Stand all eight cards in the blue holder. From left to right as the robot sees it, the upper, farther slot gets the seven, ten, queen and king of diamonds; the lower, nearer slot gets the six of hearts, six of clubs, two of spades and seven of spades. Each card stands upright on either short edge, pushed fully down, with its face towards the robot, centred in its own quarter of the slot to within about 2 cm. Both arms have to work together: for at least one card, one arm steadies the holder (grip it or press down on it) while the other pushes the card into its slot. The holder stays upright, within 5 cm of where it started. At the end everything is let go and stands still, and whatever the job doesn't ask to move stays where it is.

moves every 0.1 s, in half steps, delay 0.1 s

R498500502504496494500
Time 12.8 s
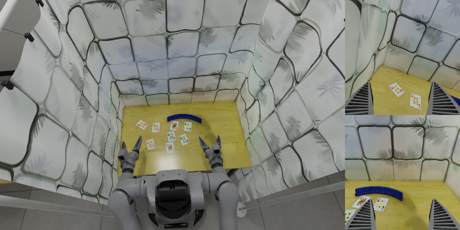C560 R553807385494539592600500507119e545761223 L425800378494534594594469517119e451761216

R498500502507492486500
R487508507516484467500
R479514515525478452500
R462524521532474440487
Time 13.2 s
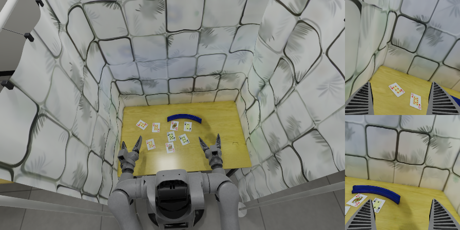C560 R553808387493532595597481514119e550761223 L425800378494534594594469517119e451761216

R456526531537472430487
R449528535535476428488
R447528538533482428494
R449528540529486426490
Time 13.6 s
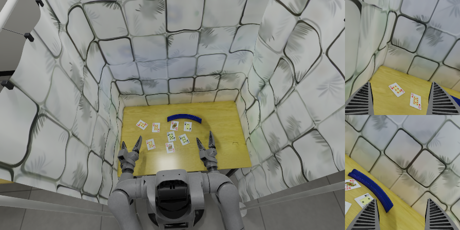C560 R545814392488513598572433518100e559770229 L425800378494534594594469517119e451761216

R451530543525490426493
R455532547519496425491
R454532549515498425494
R456530551507502424491
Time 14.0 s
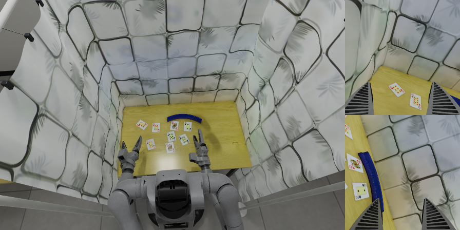C560 R534821400485505599523403508086e558780238 L425800378494534594594469517119e451761216

R454534551501504424494
R458530551495502427491
R456532551489502429494
R452530551485500433493
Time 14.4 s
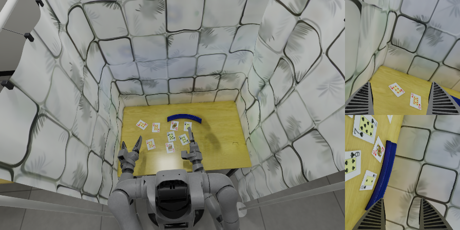C560 R524830409490515598467406511073e553788247 L425800378494534594594469517119e451761216

R450528553480498436500
R444530552474494438500
R440532554468492438500
R440526556466488443500
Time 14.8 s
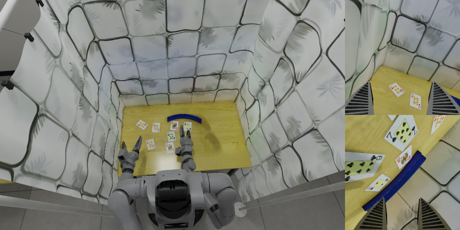C560 R514839417499536593427436524068e547795260 L425800378494534594594469517119e451761216

R442520556466484447500
R444518556465480451500
R442520556463478455500
R444520550464478465500
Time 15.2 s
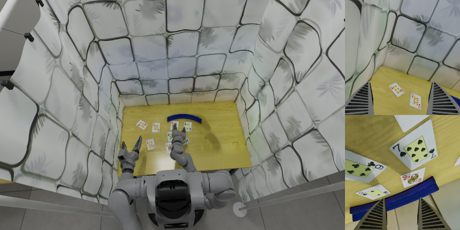C560 R504848426508559580407476527068e538801283 L425800378494534594594469517119e451761216

R451516547468478472500
R473510536477486480500e436472584
R480504527485490489500e448474550
R487502511492494495500
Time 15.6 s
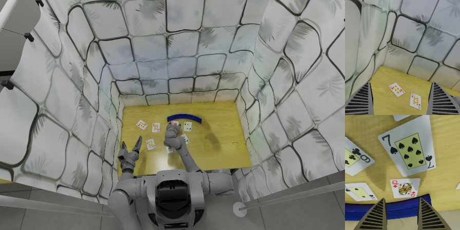C560 R496852433511573567402499518068e526798304 L425800378494534594594469517119e451761216

R496496506
hold
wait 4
R501510510
R501522518
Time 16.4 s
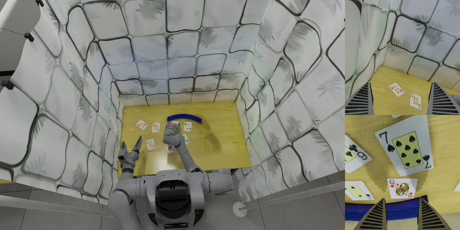C560 R495852434511575566401500516068e523797306 L425800378494534594594469517119e451761216

R503522512
R504518504
R502514496
R501512490
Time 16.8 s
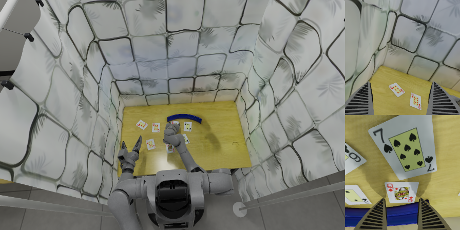C560 R495857436511575566401500516068e524797308 L425800378494534594594469517119e451761216

R499512488500498500494
R497510490500498500494
R497506492500500500494e495500488
R495508492e493498487
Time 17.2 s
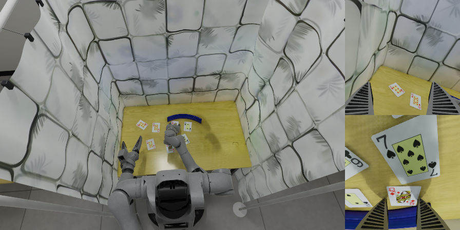C560 R496858435511574566401500516061e524798306 L425800378494534594594469517119e451761216

R497508492500500500486
R498508494500500500488
R498508494498500500494
R498508494498500500494
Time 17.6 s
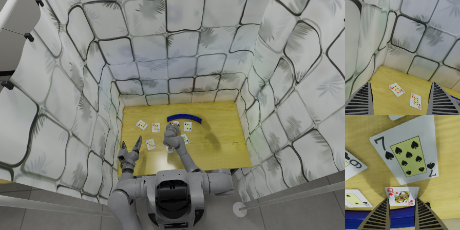C560 R495858434511574567401500516053e524797305 L425800378494534594594469517119e451761216

R498508494498500500494
R498508494498498500504
R498508494
R498504494
R499500492
R499494492
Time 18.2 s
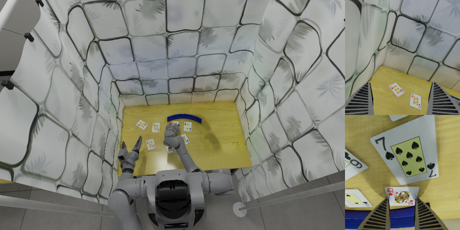C560 R495858434511574566401501515053e524797305 L425800378494534594594469517119e451761216

R498488494
R498482496
R498480496
R496484496
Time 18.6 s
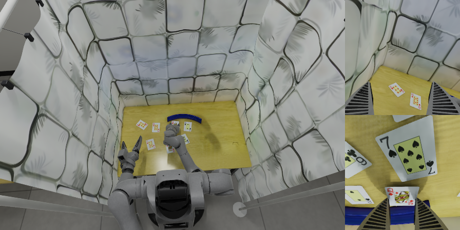C560 R496855433511574566401501515053e523797305 L425800378494534594594469517119e451761216

R496488496
R498494496
R498498496
R498500496
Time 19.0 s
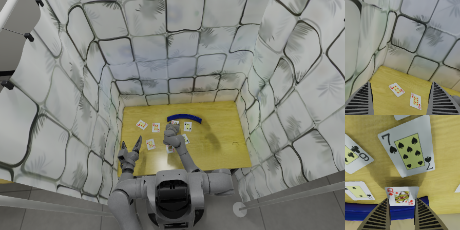C560 R496853433511574566401501515053e522797305 L425800378494534594594469517119e451761216

hold
hold
hold
hold
hold
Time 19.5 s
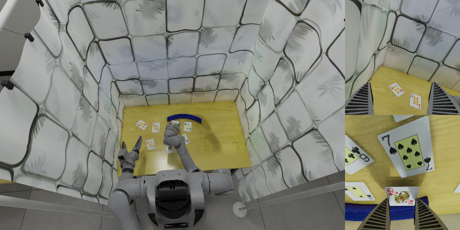C560 R495853433510574566401501515053e523797304 L425800378494534594594469517119e451761216

hold
R498496500504496500500
R498492502508490499500
R507492515512482499500
R520490527516478497500
R522496526518472497500
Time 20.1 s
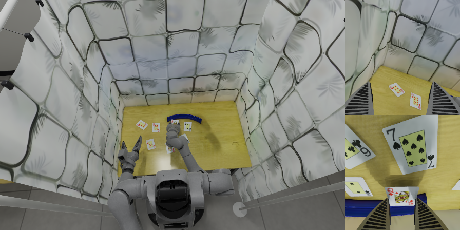C560 R495851434505571570400499509053e528799303 L425800378494534594594469517119e451761216

R517502521518468499500
R519508517516472499500
R515510513514476499500
R509510511510484499500
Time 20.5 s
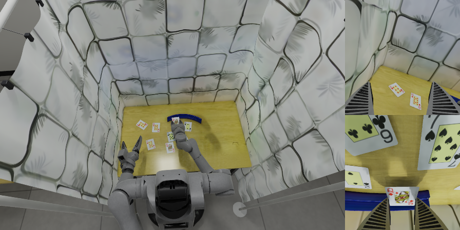C560 R498851439488561578401498486053e549803302 L425800378494534594594469517119e451761216

R507510509508488497500
R502510504504494498500
R504508502
R500504500500500498514
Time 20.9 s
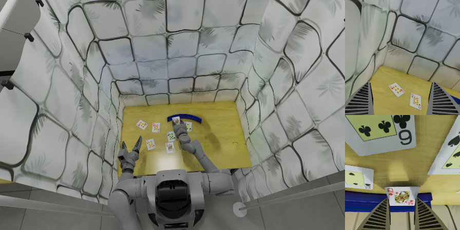C560 R499853440483558579402499480053e556803302 L425800378494534594594469517119e451761216

R498502500502498498514
R498500500502498500510
hold
hold
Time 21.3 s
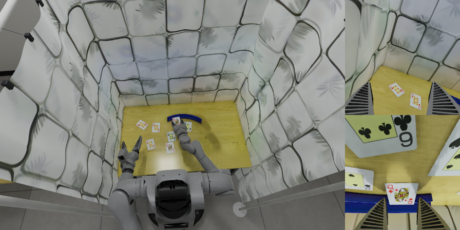C560 R499853440483558579402500479065e556803302 L425800378494534594594469517119e451761216

hold
R500506502490500497505
R500514502478500494505
R499508508478500494500 Le461494491
R495504510482500497500 Le447492488
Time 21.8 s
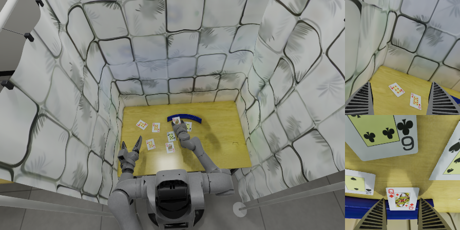C560 R500856440485566574402501479069e553803306 L425800379494534594593469517119e451761216

R495502508490500499500
R495498508
Le448492492
R498500500 Le437488489
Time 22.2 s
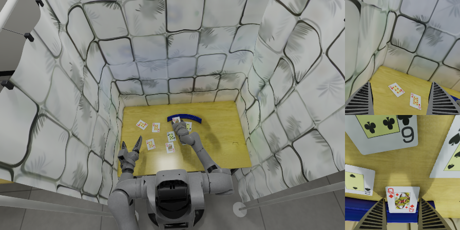C560 R500857441486570570402501479069e549802312 L425800379495534594594469517119e446760215

R498500500500500502481
R498500500500500502481
R500500500500500502491
R500500500500500500491
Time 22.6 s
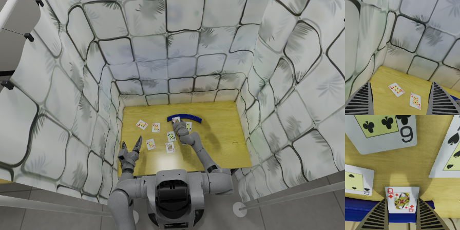C560 R499857441485570570402501479060e549802312 L425800379495534594594469516119e440759214

R502500500500502500491
hold
hold
R500494500
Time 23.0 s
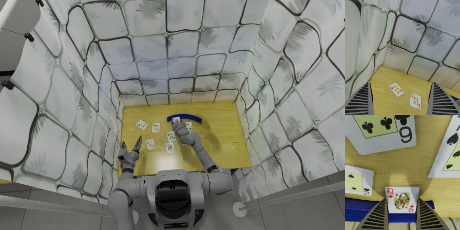C560 R499857441486570570402500479060e549802311 L425800379494534594594469517119e438759214

R500488498
R507470492506504502490
R515452487514510505490 Le468494498
R538452499523528512490 Le462492497
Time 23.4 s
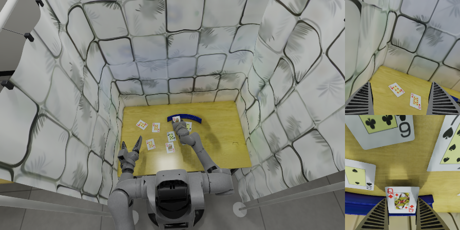C560 R500852441486568572402499482060e549802309 L425800379494534594593469517119e438759214

R559458512529544516490 L504500500
R553472512522554528490
R539482509513558539490e437494455
R533486508507558545490e423488477
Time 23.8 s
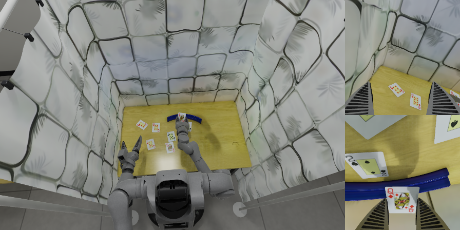C560 R511843444503553585402485513060e544803296 L425800379494534594594469517119e434758213

R527488510505556548490 Le476494500
R520492507504556552490 Le476494498
R516492507506554555490
R512492507508552557490e443478512 L505506508504506502500
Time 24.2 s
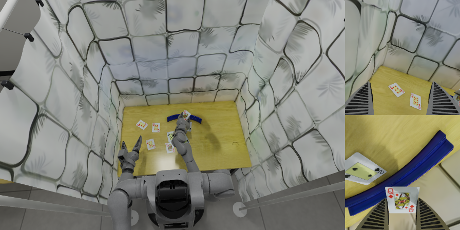C560 R518840446519553583426453547060e528800294 L425800379494534594594469517119e431758214

R510494505510550555490e459480519 L513510515506510506500
R509486511514548553490 L533526540511518511466
R503488510516546555490 L552540562515526513466
R507490509516546555490e462478521 L563550579515526515460
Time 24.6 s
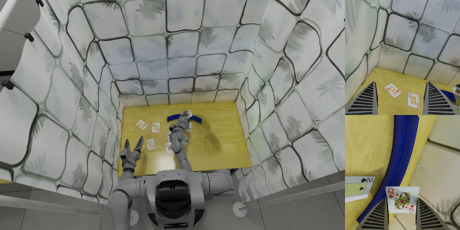C560 R521840447527555579470427561060e517795297 L430805383502529596596474506091e427764218

R503490508518546555490e474482522 L570552589517524515477
R505484512522544556490 L574552593515520515467
R503486510524542556490 L569552595511516515478
R508492507522540556490e487490513 L567550595505514514470
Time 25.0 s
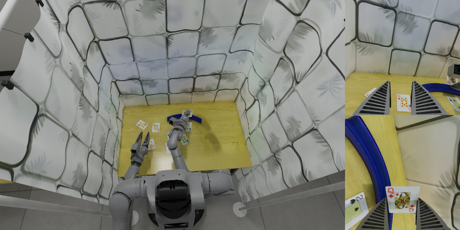C560 R523839448529556578522417551060e510790300 L445818400515522596598484488038e420781234

R508492507522540554490e501500514 L565550597501512514480
R507484509525536550490 L567552595493514514479
R509484509523534548490 L566554593489518513488
R508492505521532548490e504504498 L564552591485522515500
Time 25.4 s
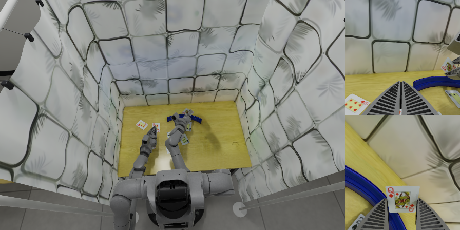C560 R523838450528554579565428526060e508789301 L461830417524526594597492478000e418794256

R508494505521530546490 L564550589481524517500
R512492507523530546490 L558544586479528517500
R506496506523528548490 L552542584479530519500
R506496506521524544490 L539534573483528517500
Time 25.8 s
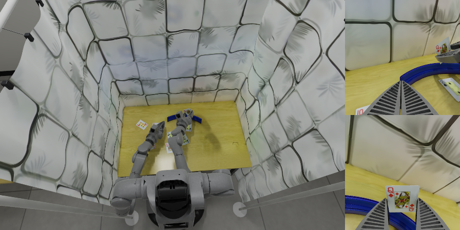C560 R524838451527552581589454500060e509789300 L476843432538543582591496460000e414799283

R504498506519522541490 L528524564485524515500
R502500506514516529490 L513518545489516513500
R502502504511512519490 L502508532493510510500
R500502504505506510490e510508499 L493506516498504506500
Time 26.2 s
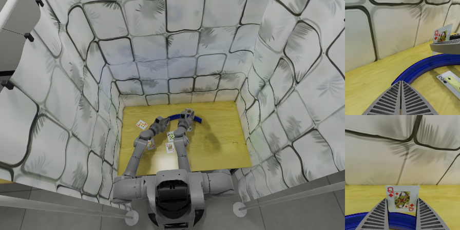C560 R525839452526550583596479483059e509790298 L484848442546554570584499446000e411797305

Re510508501 L487502509
R500494502 L490504501
R494492504 L490504501
R492494503 L490504501
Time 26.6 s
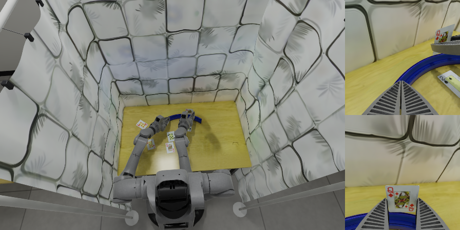C560 R526840452526550583596482480059e511791298 L484848443546555569583499445000e411796308

R492494503 L490504501
R494496502 L492502501
R496498500 L496502502
hold
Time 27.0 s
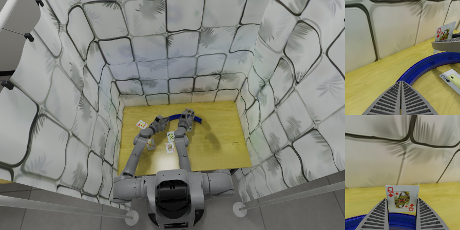C560 R525839452526549583597482481059e511791298 L483849443546556569583500445000e410796308

hold
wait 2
L502506500
L502514500
L502518500
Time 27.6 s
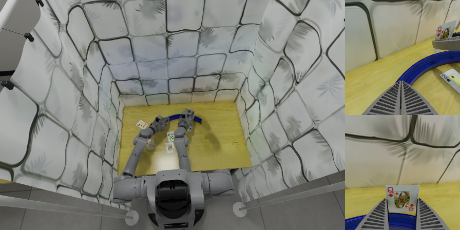C560 R525839452526549583597483481059e511791298 L483850443545556569584500445000e410795308

L500518500
L500514498
L500512498
L500512498
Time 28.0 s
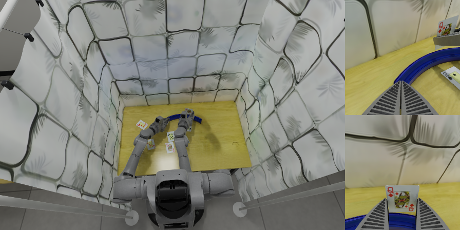C560 R525839452526549583597483481059e511791298 L483852444546556569584500445000e411796308

L498512496
L498510494
L498510494
L498510496
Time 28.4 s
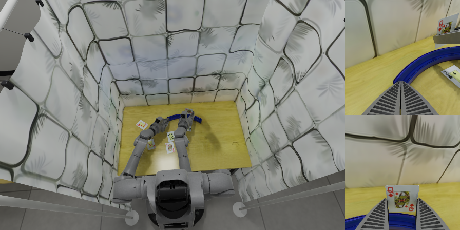C560 R525839452526549583597483481059e511791298 L483853443546555570583500445000e411796308

L496508496
L496508496
L496508496
L496508496
L496508496
L498508496
L498508496
L496508496
L496508496
L498508496
L498508496
L496508496
R500502502 L496508496
R500506504 L498508496
R500508504 L498508496
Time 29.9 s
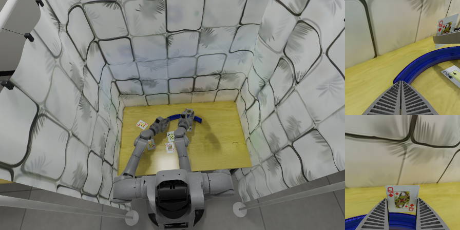C560 R525839452525549583597482481059e511791298 L483853443546555570583500445000e411796307

R504504504e530520508 L496508496
R506506502e539524509 L496508496
R510504505 L498508496
R506506504 L498508496
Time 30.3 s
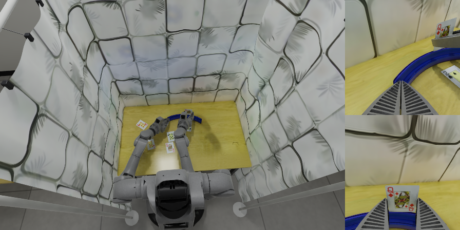C560 R524841452525550583597483481059e515794299 L483853443546555570583500445000e411796307

R502506504 L496508496
R502506504e533518510 L496508496
R504508504e539520511 L498508496
R510504507504500504490 L498508496
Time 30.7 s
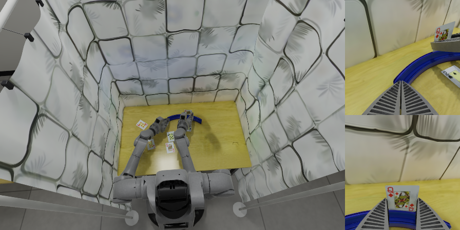C560 R524843452525550583597484481059e518795299 L483853443546555570583500445000e411796307

R504502504505500514490 L498508496
R506504502505502520490 L498508496
R508506501505502520490e532514494 L498506496
R506504500503502514490e536516499 L498506496
